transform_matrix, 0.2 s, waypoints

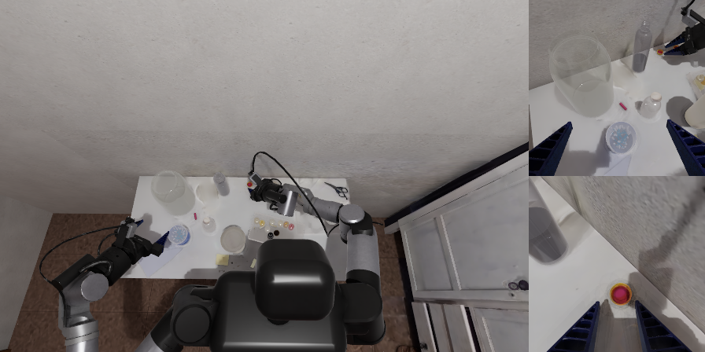R 505 96 31, 48 59 -65, 77 -64 -1, 39. L 245 418 291, 75 -31 -58, -38 -93 0, 103. Camera 47 31 1208, 40 1 -92, 1 -100 0
right matrix: 0.424 0.766 0.482 0.505 0.490 -0.642 0.590 0.096 0.761 -0.014 -0.648 0.031; gripper: 0.039
left matrix: 0.540 -0.379 0.751 0.245 -0.225 -0.925 -0.306 0.418 0.811 -0.004 -0.585 0.291; gripper: 0.103

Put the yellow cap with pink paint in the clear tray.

right matrix: 0.421 0.766 0.487 0.512 0.493 -0.643 0.586 0.100 0.762 -0.007 -0.648 0.022; gripper: 0.040
